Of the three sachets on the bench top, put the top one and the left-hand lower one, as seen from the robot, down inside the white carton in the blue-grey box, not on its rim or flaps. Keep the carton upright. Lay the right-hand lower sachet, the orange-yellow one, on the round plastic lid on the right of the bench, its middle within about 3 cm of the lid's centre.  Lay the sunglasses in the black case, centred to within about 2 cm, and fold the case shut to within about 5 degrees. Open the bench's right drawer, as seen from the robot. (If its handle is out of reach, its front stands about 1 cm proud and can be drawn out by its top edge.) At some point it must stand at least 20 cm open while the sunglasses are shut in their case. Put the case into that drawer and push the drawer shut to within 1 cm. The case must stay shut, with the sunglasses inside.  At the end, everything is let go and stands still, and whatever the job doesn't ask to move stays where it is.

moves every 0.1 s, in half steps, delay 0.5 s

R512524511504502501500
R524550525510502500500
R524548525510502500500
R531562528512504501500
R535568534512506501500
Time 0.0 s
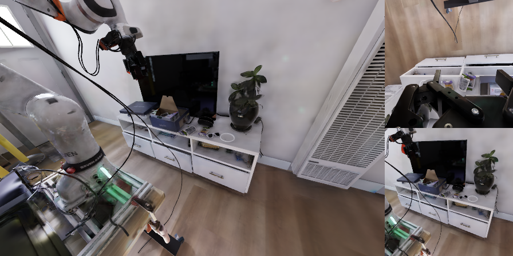C533 R428531417518597487419522554087e366459317

R541576538514508501500
R536566532513508500500
R538568533513508500500
R541570536514508501500
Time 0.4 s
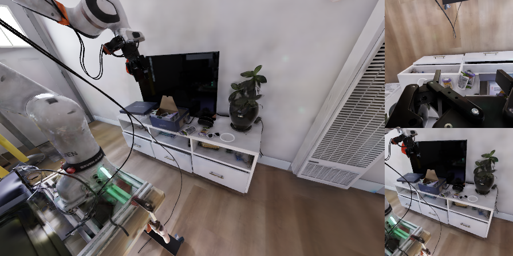C533 R430536419519598490419521554087e367459318

R543576540517508500500
R539566532513506500500
R538568533513506500500
R540570537514506501500
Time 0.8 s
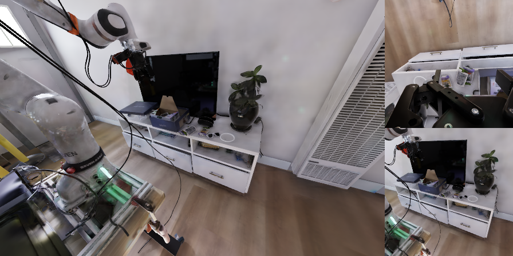C533 R435546424518598496420517557087e370457322

R544578541516508499500
R540566533513506500500
R540570533513506500500
R542572537514506501500
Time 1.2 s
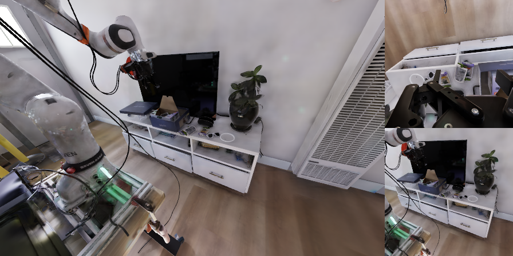C533 R439556429518598502421513560087e373456327

R547578540516508499500
R540566533513506500500
R542570534513506500500
R544572538513506500500
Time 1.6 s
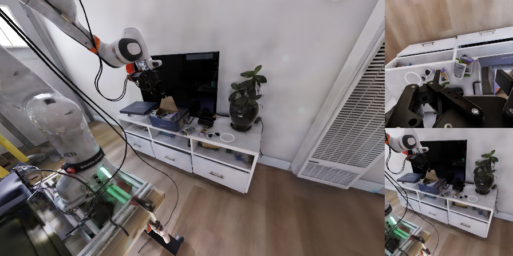C533 R444566434518598508422509562087e378455334

R547578540516508499500
R542568534513506500500
R545572536513506500500
R547572540514506498500
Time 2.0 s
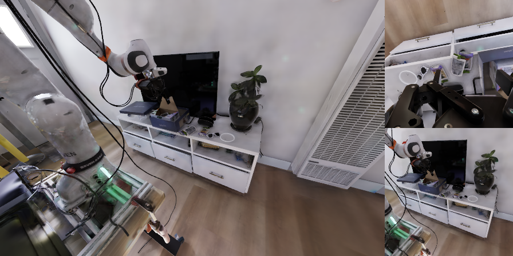C533 R449576439518597514423504564087e385455343

R551576548516506499500
R546566542513506500500
R549570544513506500500
R551572548514506501500
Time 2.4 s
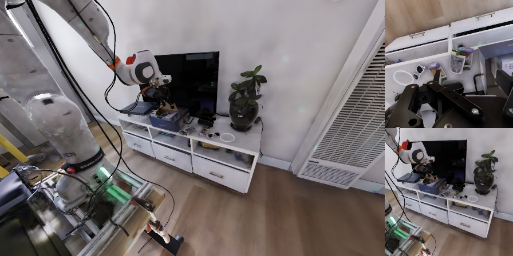C533 R453586444518596520425500566087e392456352

R554578551517508500500
R546568545514506501500
R548572546513504500500
R548574549516502499500
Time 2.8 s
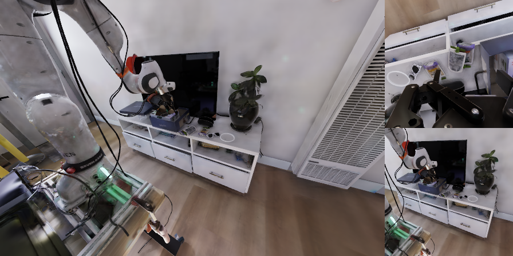C533 R457596448518595526426496567087e400460361

R552578554517502498500
R545568546516502499500
R547572548516502499500
R549574552516504499500
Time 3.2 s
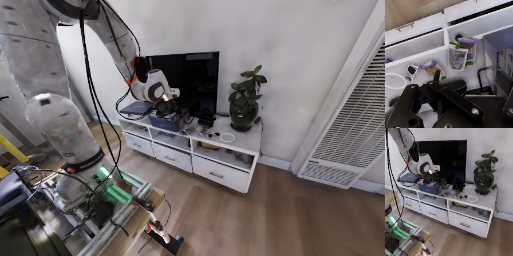C533 R463606453519593531429491569087e409466370

R552580554517504498500
R547568548514502498500
R547572548516502499500
R545566546516502499500
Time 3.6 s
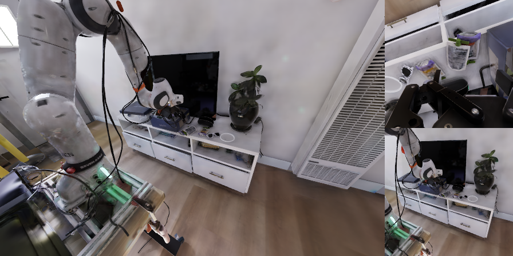C533 R467616458520591537430487570087e418474378

R545562546517502498500
R542556541514500498500
R537546538512500497500
R532536534511498498500
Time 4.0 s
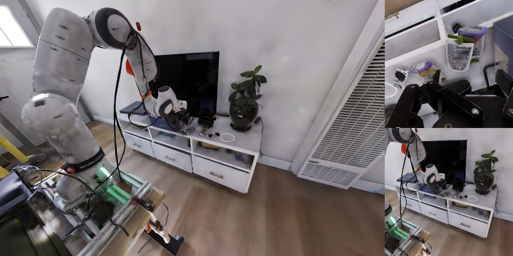C533 R472627463520589542431483571087e426484383

R527528530510498497500
R524522525510498497500
R523518522508498496500
R520516520508498496500
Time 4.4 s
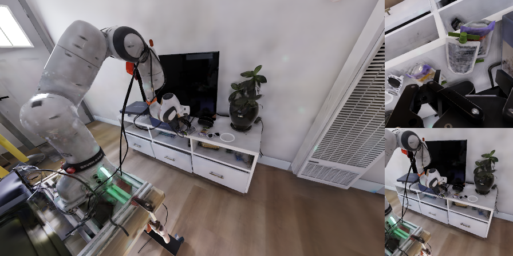C533 R477636467521586546433478571087e433494387

R520514520507498498500
R518514519507498498500
R517510518507498498500
R515506514507496498500
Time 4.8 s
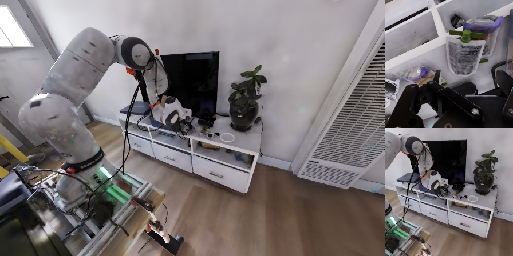C533 R479640470521585548434476571087e437501388

R512502511505496496500
R511498508505496496500
R511496508
R508496509
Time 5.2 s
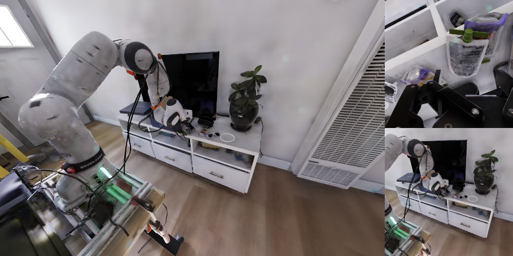C533 R480643471522584549434475571087e438504389

R508498506
R505500504
hold
hold
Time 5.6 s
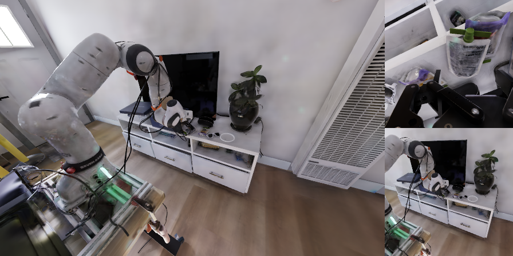C533 R481644472522584550434475571087e439505389

hold
hold
hold
hold
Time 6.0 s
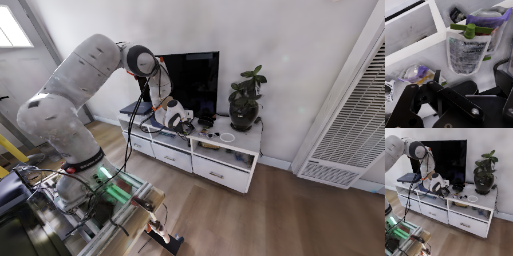C533 R482643473522583552433474570087e440506388

hold
R501518508501502498500
R502538517504504498500
R502538517
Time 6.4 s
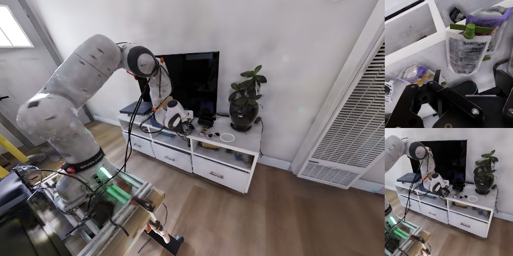C533 R482643473522582552433474569087e440507388

R504548521504504498500
R507548520504504495500
R510544523504504495500
R511536518504504495500
R510530517502504497500
R510526513502506497500
R510522513501506496500
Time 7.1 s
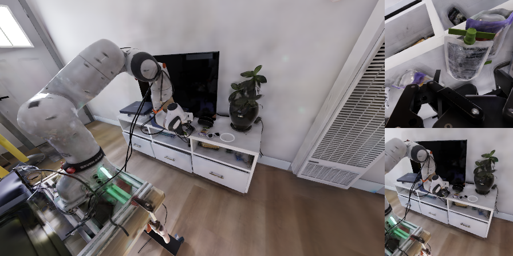C533 R481648475523581554433473569087e441512390

R510518510501504496500
R508518509
R508518509
R508516506
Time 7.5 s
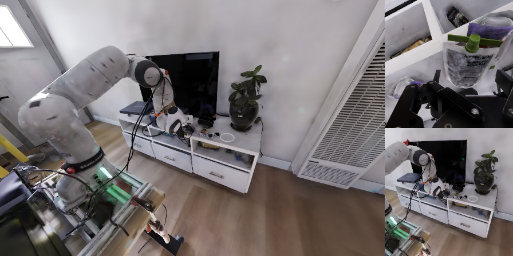C533 R482653477523580555433472569087e442518392

R508514506500504497500
R508510503
R506508502
R506506502500504497460
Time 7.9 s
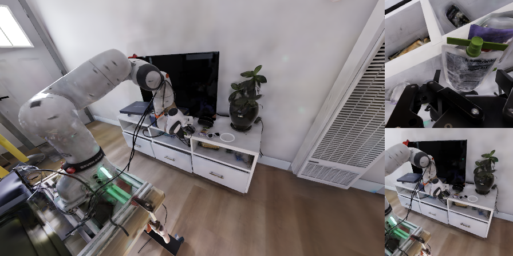C533 R482655479524579556433472569087e441521393

R506504502500504497460
R504504501500504497460
R506504499498504499460
R503504500498504499460
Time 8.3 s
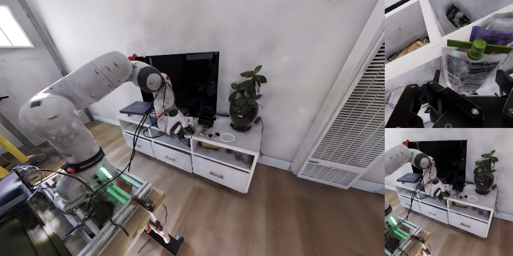C533 R482657479525579556433472569087e442523393

R503504500498502499460
R501504498498500499460
R500504497497500500460
R500504497
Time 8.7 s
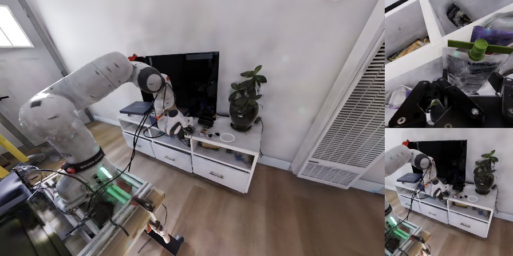C533 R483657479525578557434472569064e441523394

R500504497
R500504497
R500504497
R500504497
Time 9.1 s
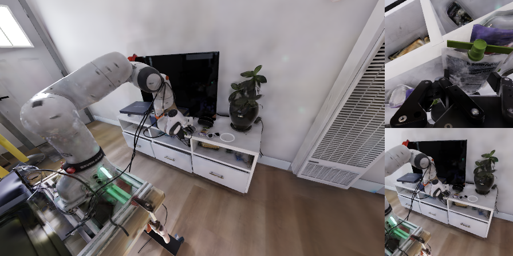C533 R483657480527578556434472570062e440524395

R500504497
R500504497
R501476496496498502490
R501448496493496502490
R500408497488492503490
R494372498485490504490
R480334500478484503490
R474360495482486504490
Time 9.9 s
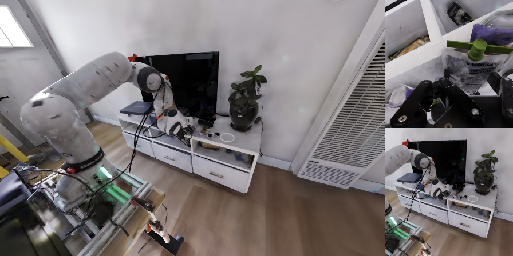C533 R483657480527578556434473570062e440523395

R460352493478482503490
R447348490474480505490
R439336494468476506490
R448366493475482504490
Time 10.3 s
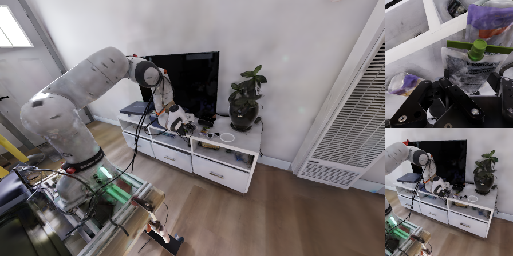C533 R485650481524581553433475570062e439516394

R432368504475480504490
R416378512472478504490
R406402522473478502490
R408418533477480500490
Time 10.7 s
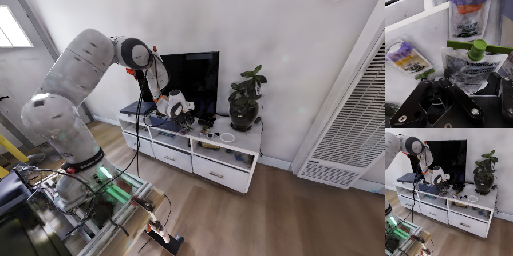C533 R482632484519588544428481567062e432499391

R414436538480484500490
R440456527486490499490
R446470529487492498490
R445478534490492497490
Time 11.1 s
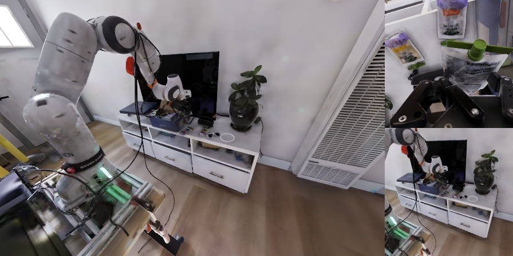C533 R473615487511594533423487563062e424486387

R437480540488492496490
R448484539490494497490
R446486545490494497490
R446490549490494497490
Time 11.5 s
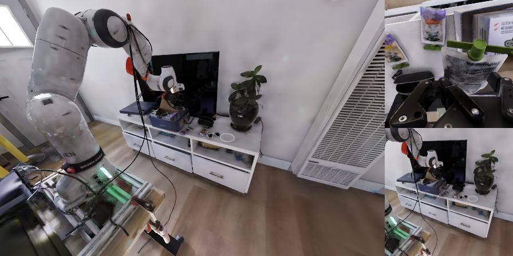C533 R459607493506597525418491557062e416481388

R442494554490494497490
R451494548492496497490
R449496552492496497490
R448496553491494496490
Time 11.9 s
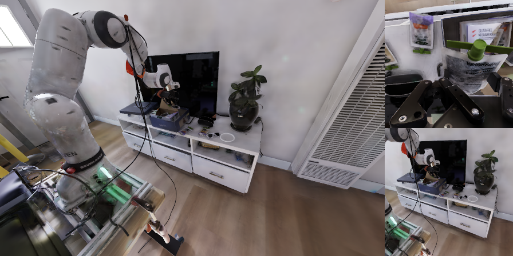C533 R448605498504598519416493553062e413482391

R441496558490494497490
R453496552492496497490
R455514554492496497490
R460534553492496497490
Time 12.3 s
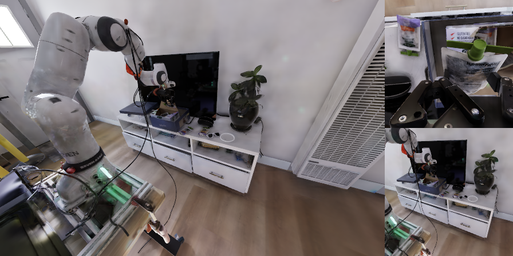C533 R438605504502599514414495551062e409484395

R464546551492496497490
R478566546495498496490
R491580538
R504574531
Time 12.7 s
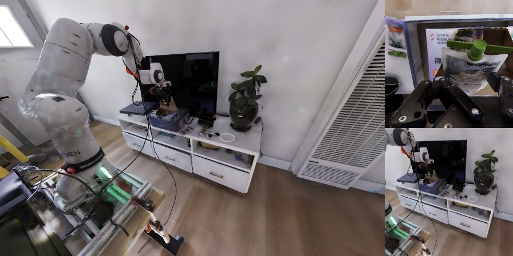C533 R427605510501600509412497548062e406488400

R515578526
R520578527505502494490
R521564528506502495490
R518560529508500493490
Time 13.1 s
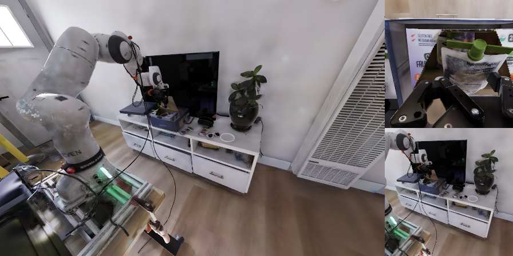C533 R420613515500600504411498545062e405496406

R516550529508500493490
R514542528508500493490
R512532527508500493490
R514526525508502493490
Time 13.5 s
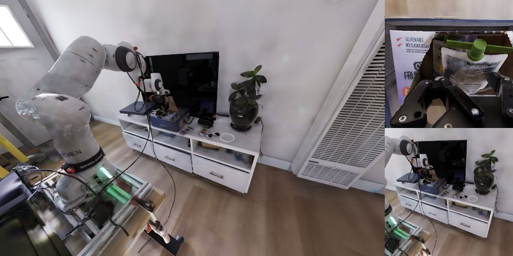C533 R419626516500600501411499545062e405504410

R515520524508502493490
R515516524508502493490
R515512524509502494490
R513512522509500494490
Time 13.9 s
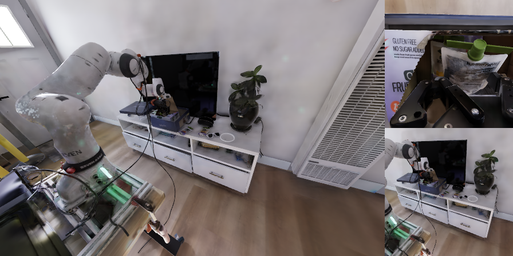C533 R420635516500600501411499545062e406511412

R514512521508500493490
R514510521508500493490
R514506521508502493490
R513506520508502493490
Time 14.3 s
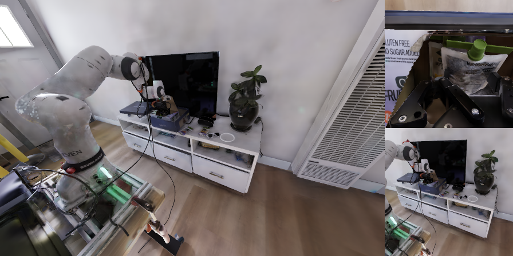C533 R420639516500600501411499545062e405514414

R512504517506502495490
R512504517506500495515
R512504517506500495515
R512504517506500495515
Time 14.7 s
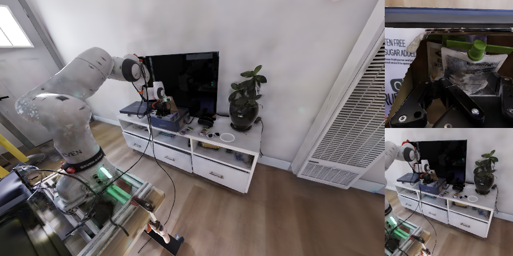C533 R420641517500600501411499545062e405516414

R509504514506502495510
R507500510
R504498505
R503496502
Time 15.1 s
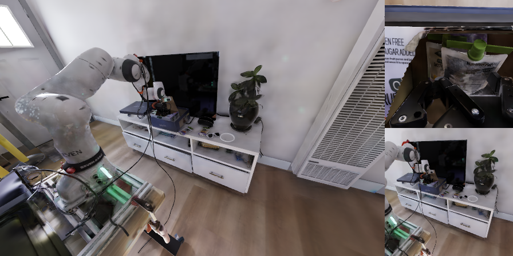C533 R420641517500600502411500545065e405516414

R501496498
hold
hold
hold
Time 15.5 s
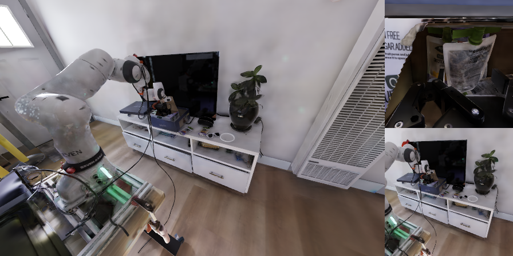C533 R421642519503600504411500545077e405517414

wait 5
R500468497
R500438497
R501390496
R497352490
R518344463494502505500
R536350439491506508500
R553400420490508510500
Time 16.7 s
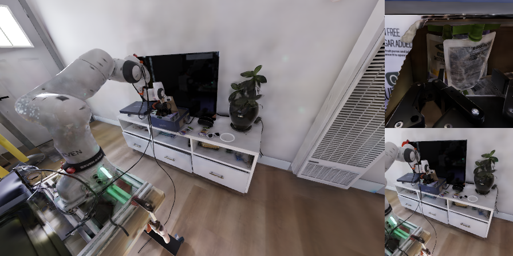C533 R422641520503600505411500546077e405516414

R561446411490508513500
R560482410490508513500
R538500426490504513500
R535502434493504512500
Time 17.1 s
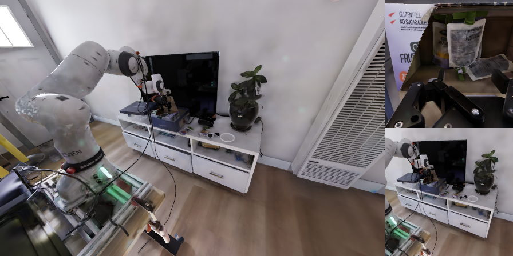C533 R425623522505600508411501546077e406507411

R537498438496504512500
R545494436496506512500
R538490446497504510500
R542490447499506512500
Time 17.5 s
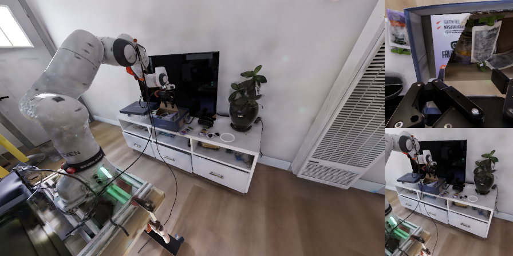C533 R438614513504600505415501552077e410498405

R545490446499506512500
R552492441499506512500
R543492450499504512500
R546496449499506512500
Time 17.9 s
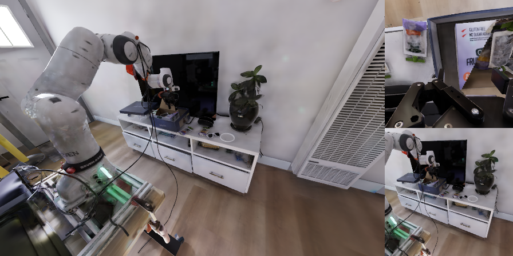C533 R446616504502600502417500556077e414496402

R547500448499506512500
R552504444497508510500
R540502453497506510500
R533522460497508510500
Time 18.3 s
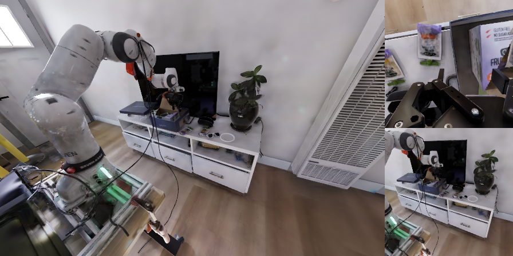C533 R456616497499600501420499560077e418494398

R528542466499510512500
R527562468499514512500
R521558478500512510500
R512572494503512510500
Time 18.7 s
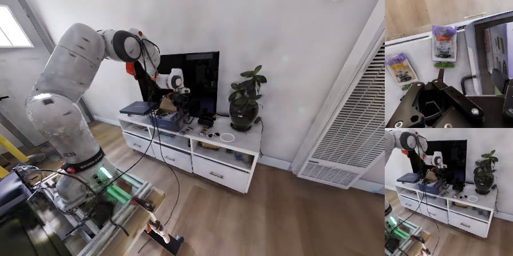C533 R466617490497600500423498564077e422494396

R504574508504512508500
R498574516505512506500
R500568520505512506500
R502558521504512505500
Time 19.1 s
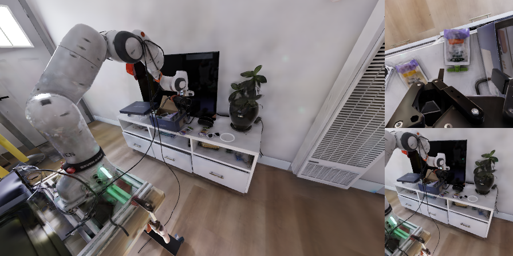C533 R473622483495600498428498569077e425495395

R503546522504510505500
R502538524504508505500
R502532524505508504500
R500528523505506504500
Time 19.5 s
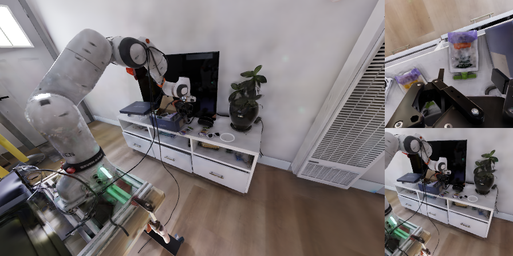C533 R474632480493600498431496573077e428500396

R499528522505506504500
R500526520502506504500
R500526520502506504500
R500522520502506504500
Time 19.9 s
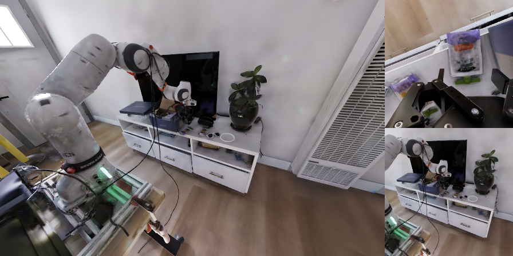C533 R474638480492600499434496575077e429505397

R500516520503504502500
R498512519
R498508519
R498506519
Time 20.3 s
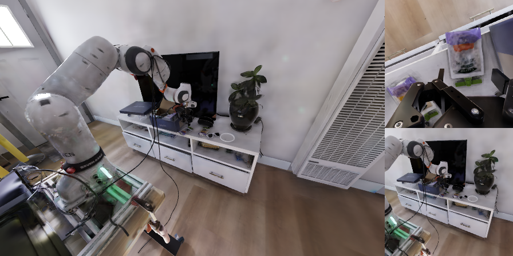C533 R474641480492600499436495576077e430507398

R497506518
R498506516
R499506512
R501506506
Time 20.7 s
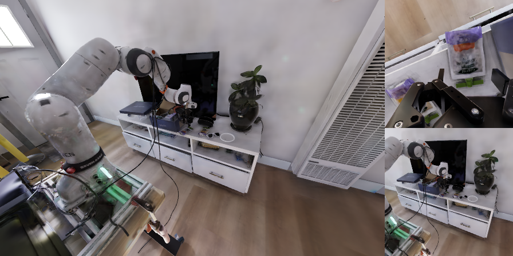C533 R475643480492600500436495577077e430508398

hold
hold
R500498497
R498496496
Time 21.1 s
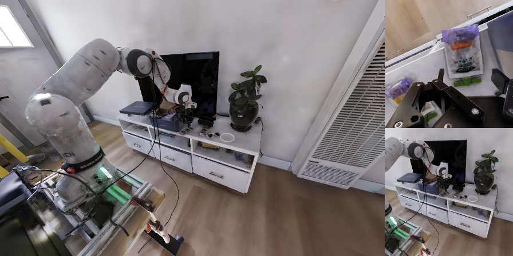C533 R474643482491600501438494578077e430509399

R497496498
R498496496
R498496496
R498496496
